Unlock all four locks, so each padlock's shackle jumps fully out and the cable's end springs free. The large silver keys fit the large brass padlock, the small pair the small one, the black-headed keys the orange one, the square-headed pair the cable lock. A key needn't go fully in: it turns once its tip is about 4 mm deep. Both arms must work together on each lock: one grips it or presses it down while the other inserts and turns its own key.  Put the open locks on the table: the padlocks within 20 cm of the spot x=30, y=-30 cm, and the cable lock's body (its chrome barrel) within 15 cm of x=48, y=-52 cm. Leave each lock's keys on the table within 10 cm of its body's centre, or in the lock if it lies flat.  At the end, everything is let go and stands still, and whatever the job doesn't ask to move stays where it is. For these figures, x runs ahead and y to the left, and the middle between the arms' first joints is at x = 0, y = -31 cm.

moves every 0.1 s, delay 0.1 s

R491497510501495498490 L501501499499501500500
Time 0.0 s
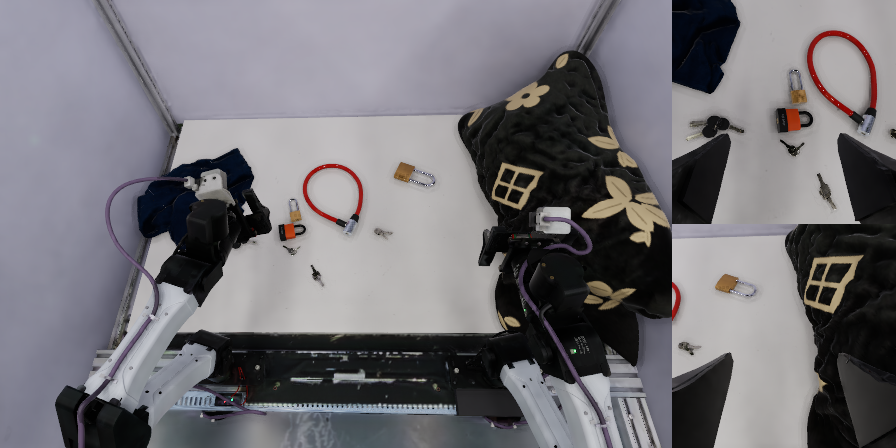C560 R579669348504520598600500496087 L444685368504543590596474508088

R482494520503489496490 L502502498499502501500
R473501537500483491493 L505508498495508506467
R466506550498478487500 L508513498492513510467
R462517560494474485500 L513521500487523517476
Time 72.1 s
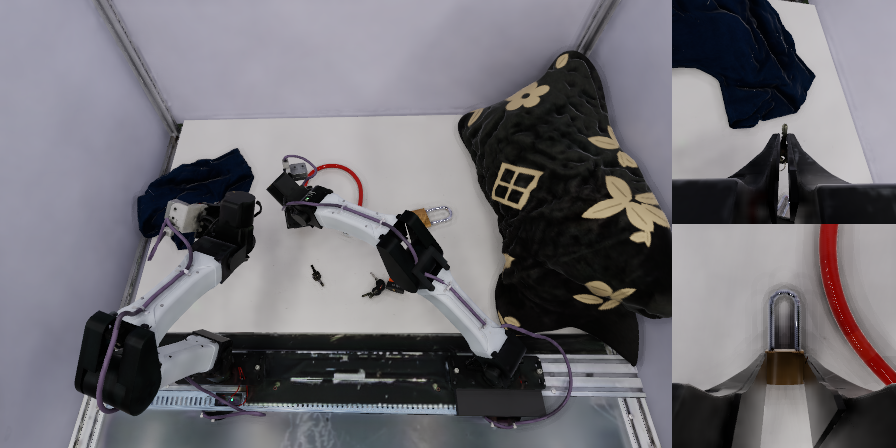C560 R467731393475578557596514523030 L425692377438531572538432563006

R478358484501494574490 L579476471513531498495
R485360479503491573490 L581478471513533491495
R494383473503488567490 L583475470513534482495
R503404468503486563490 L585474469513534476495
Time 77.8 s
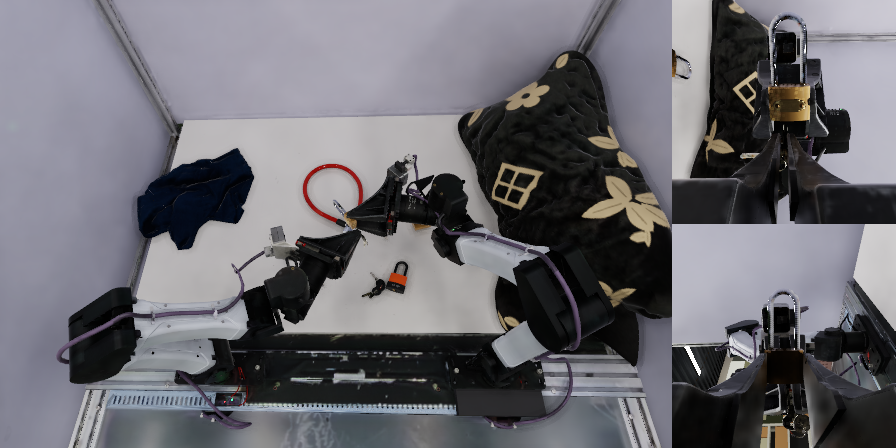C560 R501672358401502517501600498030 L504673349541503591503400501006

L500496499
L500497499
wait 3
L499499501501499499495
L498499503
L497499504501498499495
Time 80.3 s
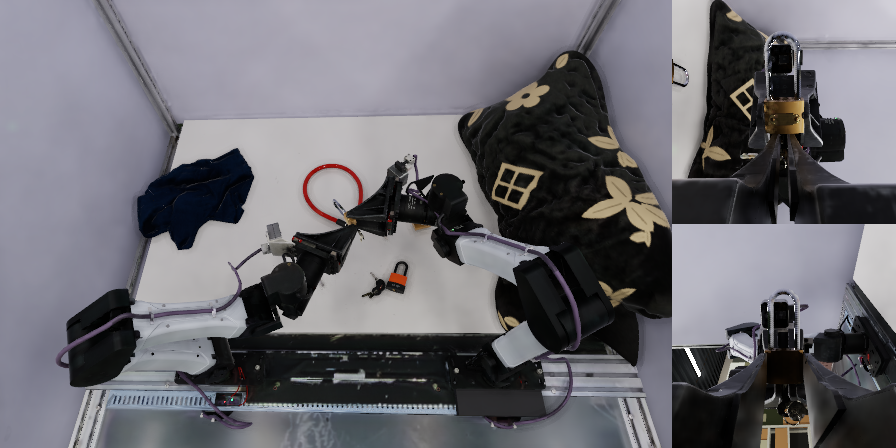C560 R501673358402502517501600498030 L502673352539502592501400501006

hold
R501509500498500494490 L497517500494499511495
R502517499496500488490 L495535499488499522495
R502515499499500487490 L494532498486499524495
R503508499502500487490 L493524498487500522495
R503503499506500489490 L492519497488500520495
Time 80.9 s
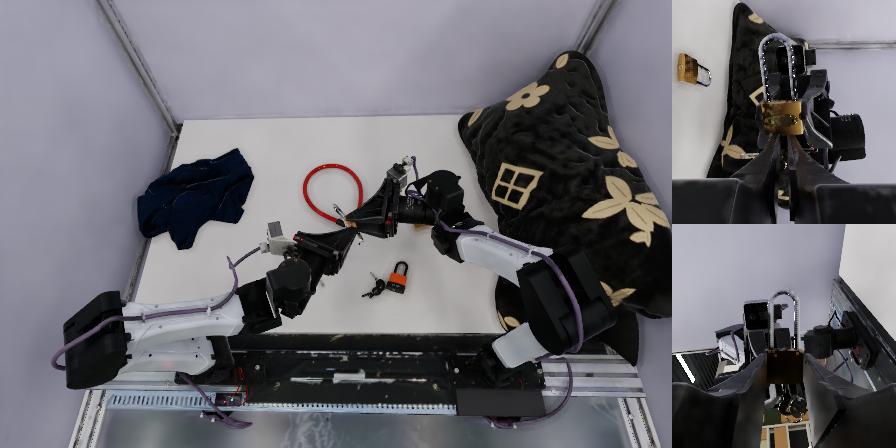C560 R501676358402510517510599496030 L502675352538512592512401508006

R503502499507500489490 L492517497488500519495
R503503498507500489490 L491517497488500519495
R504503498508500489490 L491517498488500519495
R504503498508500489490 L490516498488500518495
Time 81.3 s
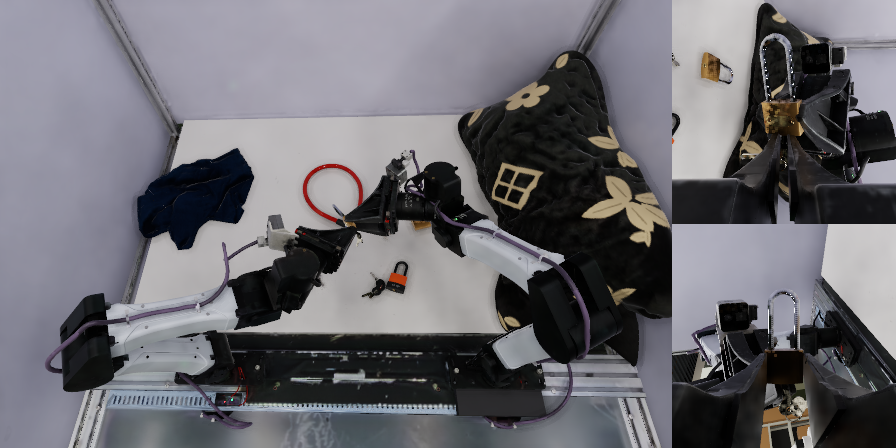C560 R500675358403518516519598502030 L502675352537524590523404516006

R504503499508500489490 L490516498488499518495
R505504499508501489490 L489516499488498518495
R505505499508501489490 L489516499488498519495
R503499500510500491490 L493505502491498514495
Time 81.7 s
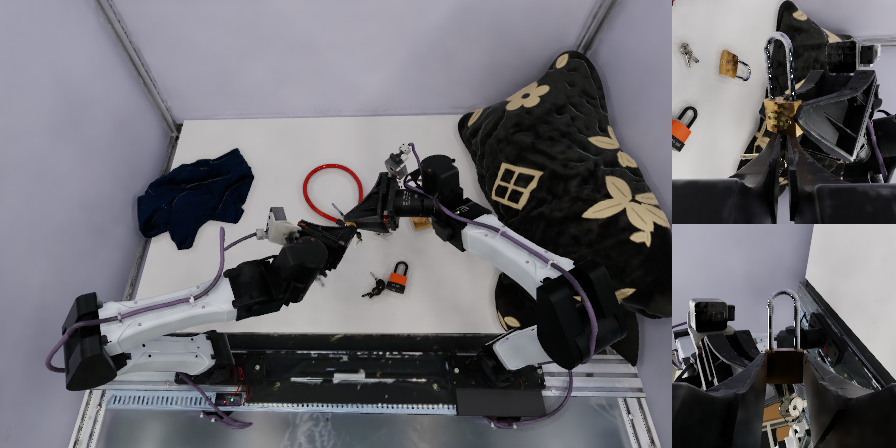C560 R500674358405524517526596509030 L502673351535533588531408522006

R501491500512498494490 L498494506494498508495
R500492500510498496490 L497495506496498505495
R502497498506498498490 L497499503497498504495
R502502495502498498490 L497504500497499503495
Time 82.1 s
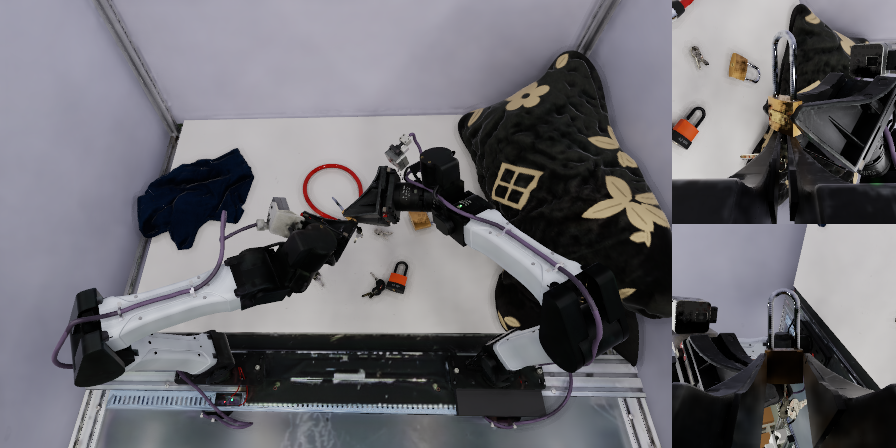C560 R500671360406527521531593520030 L502671353531540586538412528006

R502504495 L497505500497499503495
R502503495 L497504500498499503495
R502503495 L497504500498499503495
R501502495 L497503501499499503495
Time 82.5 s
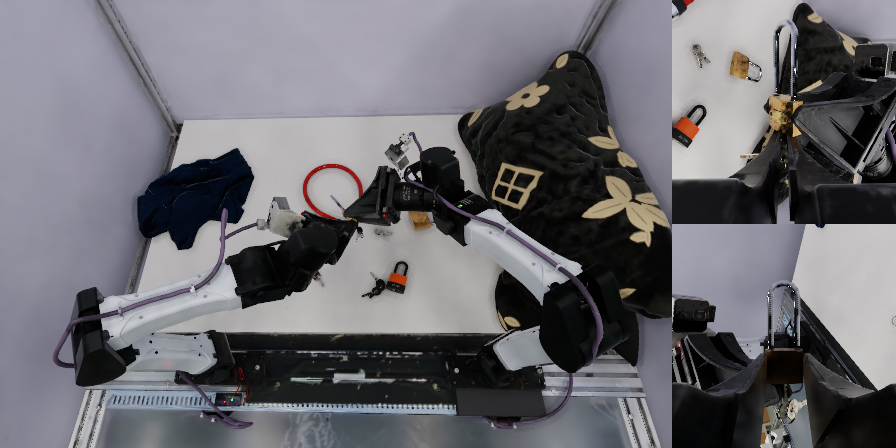C560 R501671359406528521532592521030 L502671353531542585538412529006

R501501496 L496502501
R501501496 L496502501
R501500497 L496502502
R500500497 L496501502
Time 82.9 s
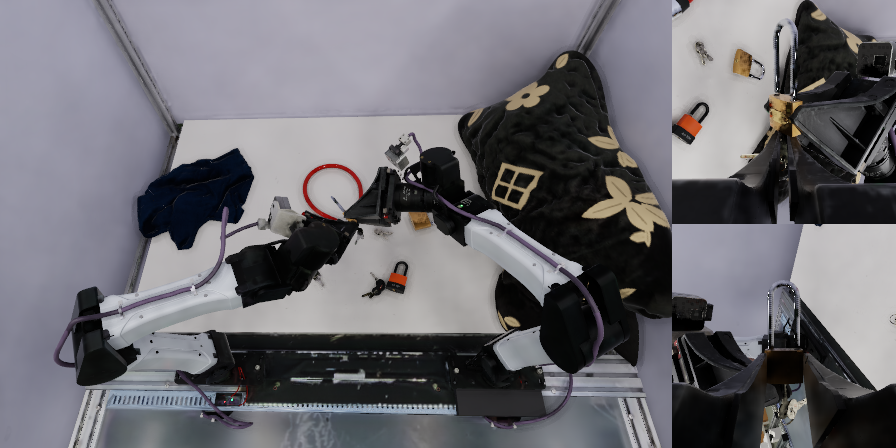C560 R501672359406528521533592522030 L502671352531543585539413530006

R500500497 L496501502
R500500498 L496501502
R500500498 L496501502
R500500498 L496501502
R500500498 L496501502
R500500498 L496501502
R500500498 L496501502
R500500498 L496501502
R500500498 L496501502
L497501501
L498501500501499501495
R500500499 L500501498501500501495
R499499500 L501501496
R497499502 L504501493501502501495
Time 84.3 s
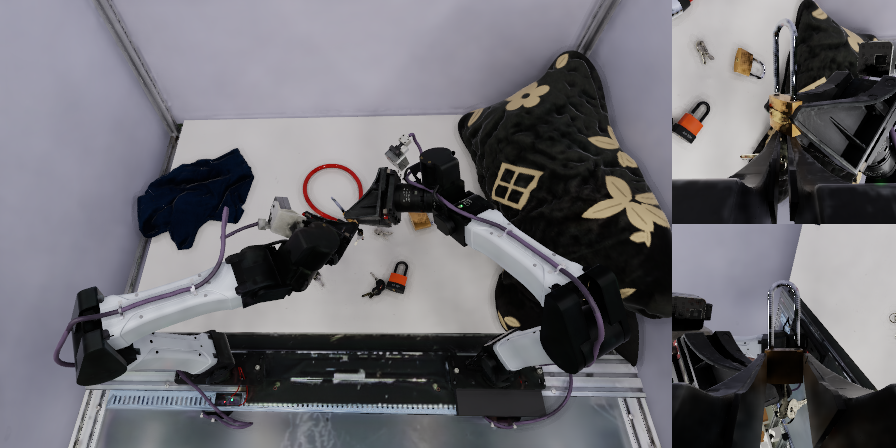C560 R501672359407529521533592521030 L502672352531544584539413530006

R496499505 L506501490501503501495
R494498509501500501490 L509500487501505501495
R492498513 L512500484500506500495
R489498518 L516499481499509499495
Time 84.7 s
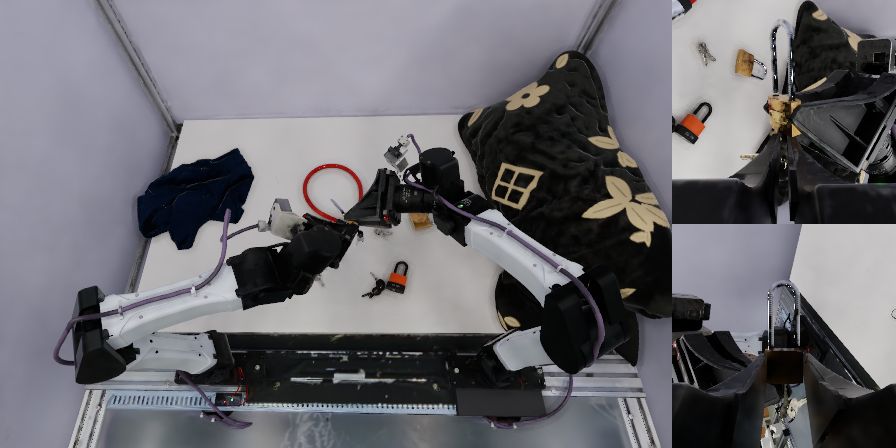C560 R501672358406529519533592521030 L502672351530543585541413529006

R486499522 L520499479498511497495
R488501521 L522508476496516497495
R491502519502503500490 L524516472495522496495
R493504516501503500490 L519535470492527500495
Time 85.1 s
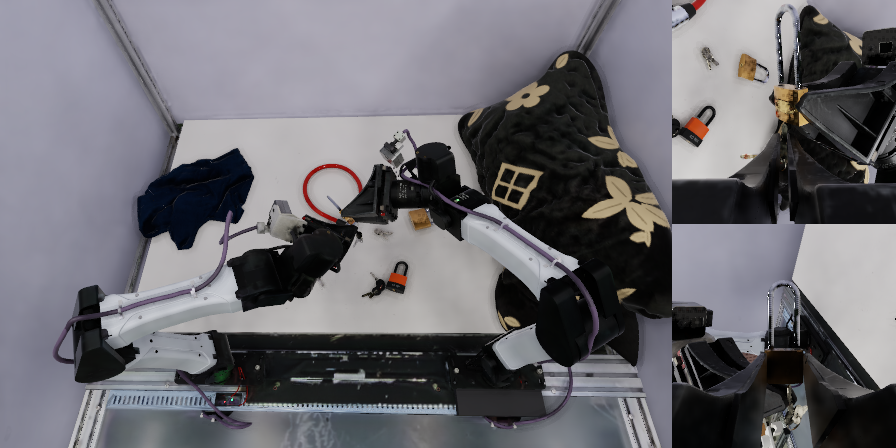C560 R499671359406529517532592522030 L502673350528543586543414528006

R493505516501504500490 L515549468489531502495
R493506516501504500490 L506559469486532508495
R493507516501504500490 L500566470484532512495
R494506515501504500490 L496562472484531517495
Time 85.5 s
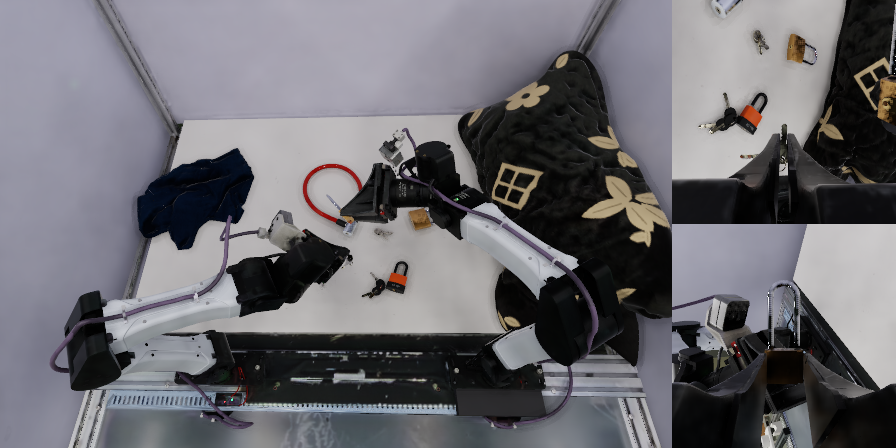C560 R499671360406528517532592522030 L497691346532557576560426530006

R496503512501504500490 L493556474485530520495
R498498508501503500490 L491555477486529524495
R499496505 L489560479487528528495
R499497502 L486560480487527532495
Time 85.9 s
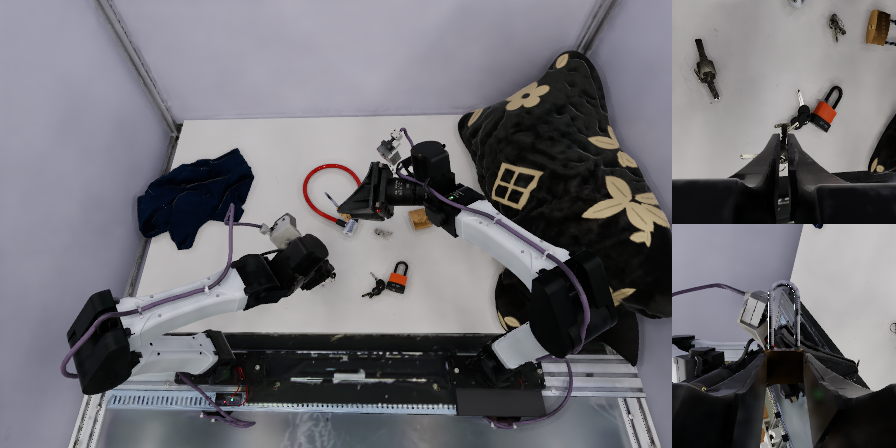C560 R497672363406529520533592522030 L488709345524574563582449528006

L485556481487526535495
R501503499 L493544484490524532495
R501503499 L503530491493522527495
R501503499 L519517496496518515495
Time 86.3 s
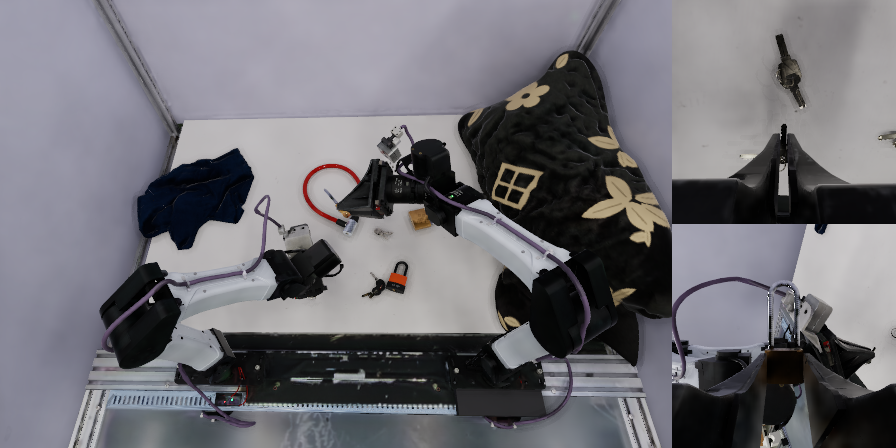C560 R497671363406528521532592522030 L478727342499587549598492517006

R501503499 L530512496497516507495
R501503499 L532511494497512498495
R501503499 L532510493497509493495
R501502499 L528508492497507490495
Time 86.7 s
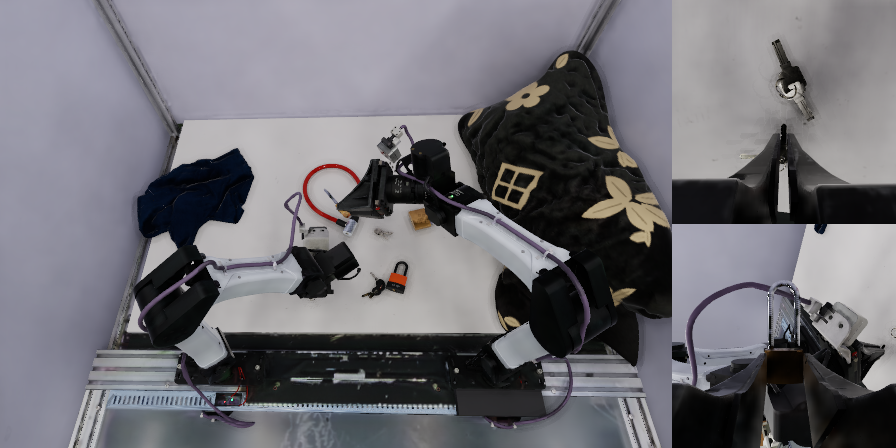C560 R497671363406528521533592522030 L479731343489587548599509507006

R501502498 L528508492497506489495
R501502498 L526509491497506490495
R501502498 L523510489496506491495
R501502499 L521511488495506492495
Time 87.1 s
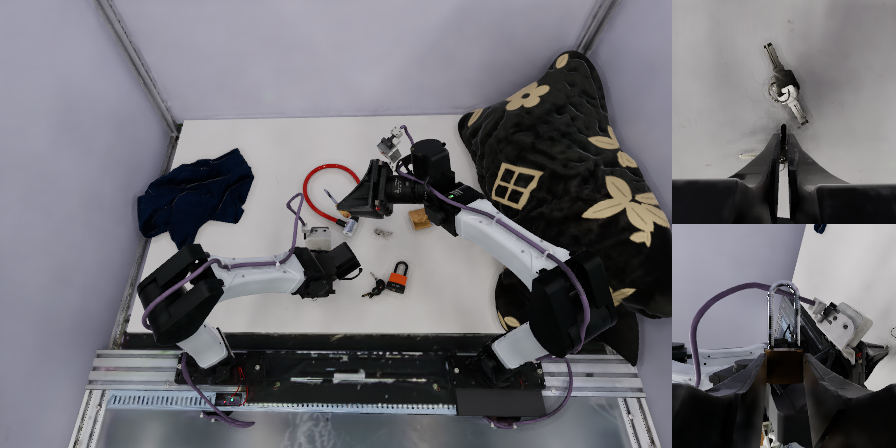C560 R497671363406528520533592522030 L480732343490587549600508506006

L520511487495506492495
R501503501500501499490 L519510487495506492514
R502505504499503498490 L519510487495506492513
R510516511499511493490 L519508487495506492512
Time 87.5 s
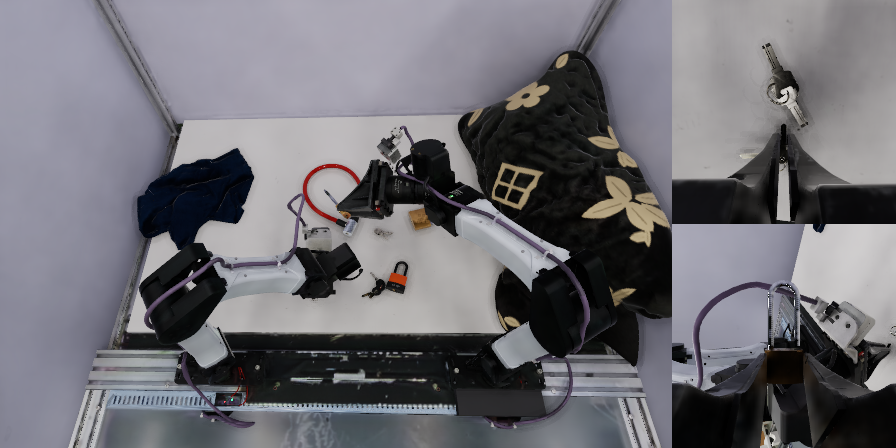C560 R497672363406529520533592521030 L480733343490587549599508506012

R519526519498519487490 L519508487495505492500
R535540524497529479490 L518506486495505493500
R549550525497536472490 L516504485494505493500
R561551524500538467490 L514498485494505494500
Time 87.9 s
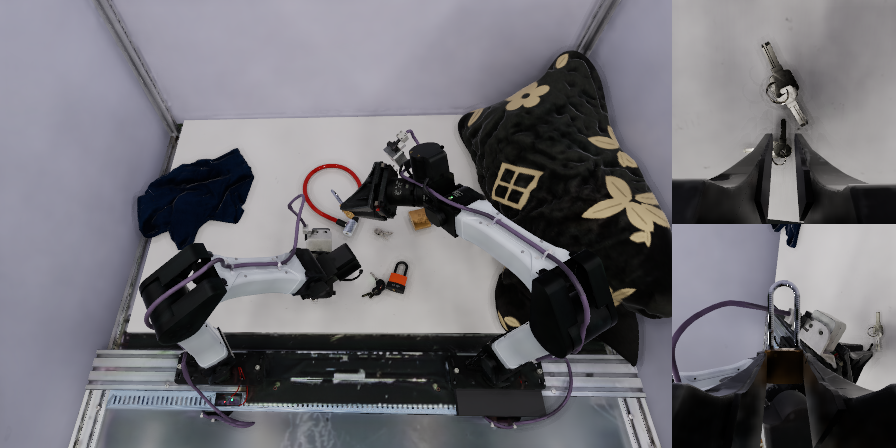C560 R501679367414540532546588512030 L480733343490587549600508505018

R568546525502537464490 L511492485493504495500
R562538524504531467490 L509481484492504496500
R555534521504526470490 L510469484492505496500
R540524516504518478490 L512454483490511497523
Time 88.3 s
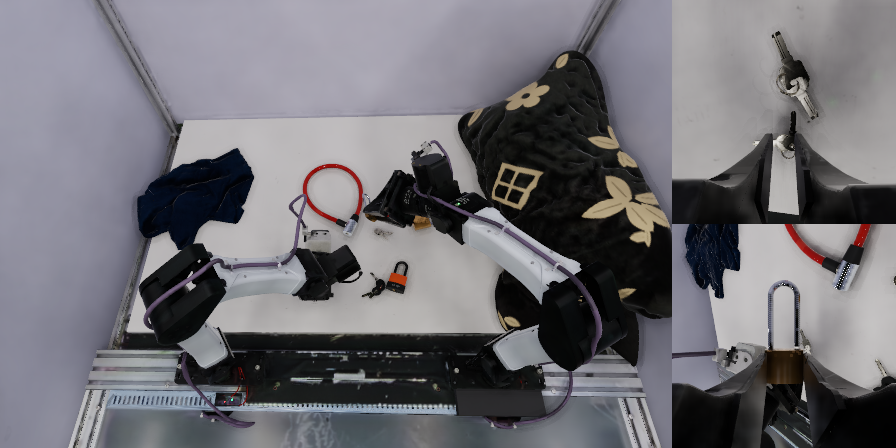C560 R515691373443562554571570494030 L478732341487587547599512505018

R528515512505512484490 L510446480486517500523
R514513504505506487490 L507445485481526503516
R504515497506503488490 L503446492476532505500
R494528482506499484490 L497464512475534504500
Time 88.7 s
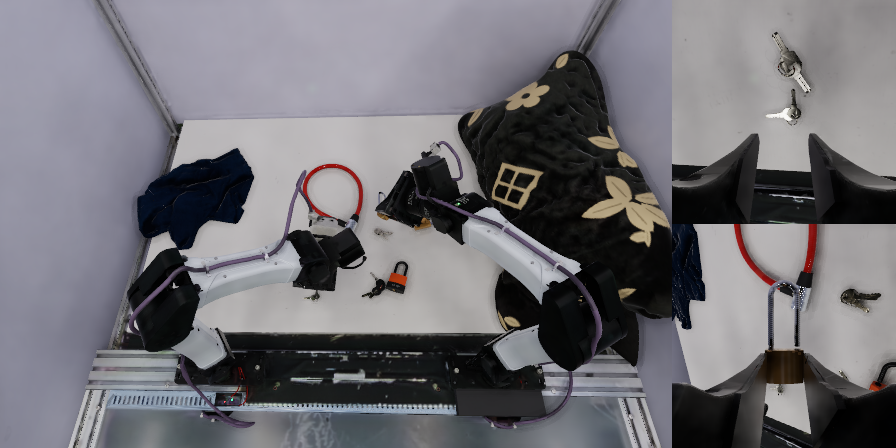C560 R521695376458567561579560488030 L480715342490590543598516491040

R487540469506496479490 L492482530476534502500
R482543458508493475490 L484500540475534502500
R480540455510491472490 L482506544474534500500
R475529458515489473490 L482502547475535495500
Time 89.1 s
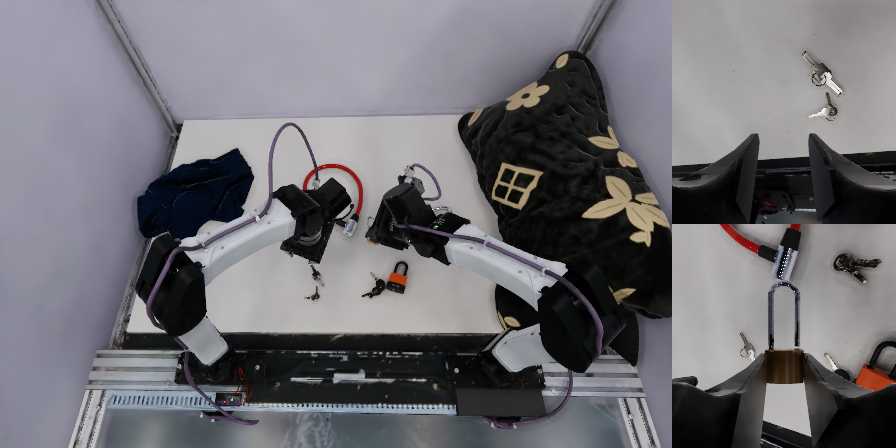C560 R516705365464573558588548495030 L474708353489595530593520470040

R473522461518488475490 L482498548477536492500
R473526464520489477490 L484489543479535489500
R473531468522490480490 L486481539481534487500
R480536475521492481490 L496478536488527486500
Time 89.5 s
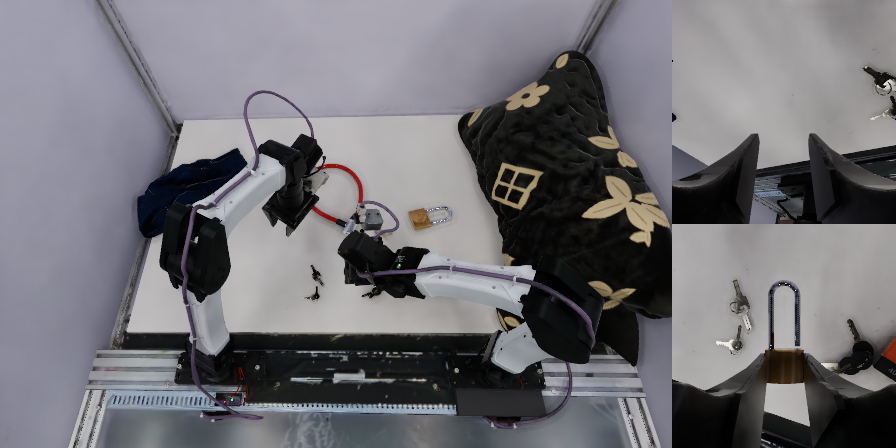C560 R501714345468573560595524522030 L459707374490599511581514443040

R489536481519494481490 L503479534495521486500
R499529493516498485490 L512488522499514487500
R503522500513500490490 L519495514501509488500
R505514506509501494490 L522500504500506488500
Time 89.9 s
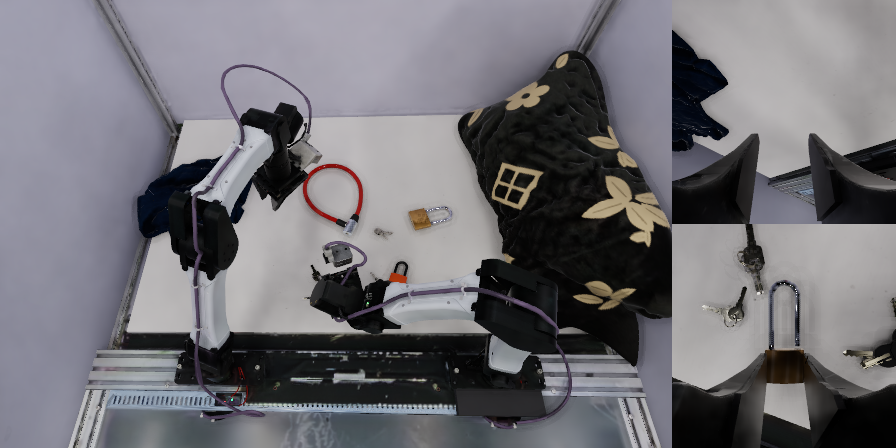C560 R494727335472572563593506535030 L454701386494599509571511430040

R506511506507501497490 L523501502499504488500
R508509506506502497490 L523501502499503488500
R510510505506502496490 L523501502499503488500
R510509505505502496490 L523501501499502488500
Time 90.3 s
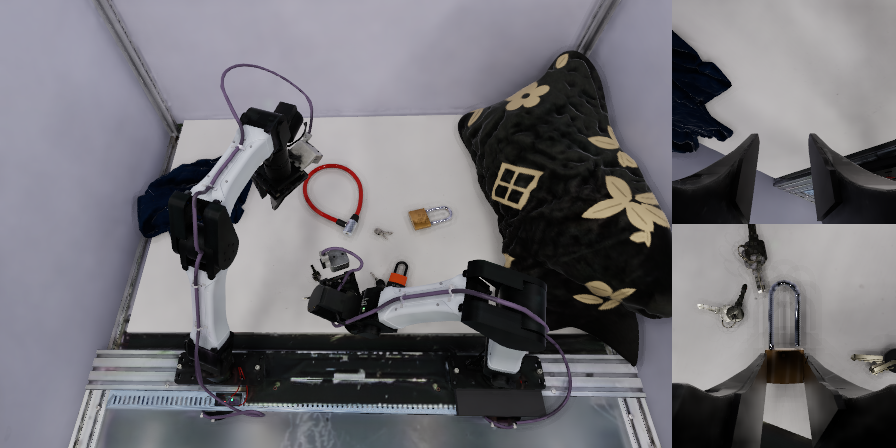C560 R493730335472571564593504536030 L453701387494599509569511429040

R511509505505502496490 L523501501499502488500
R511508505505502496490 L522500501500502489500
R511508505505502495490 L519501501500502490500
R512507505505502495514 L515501501500501492500
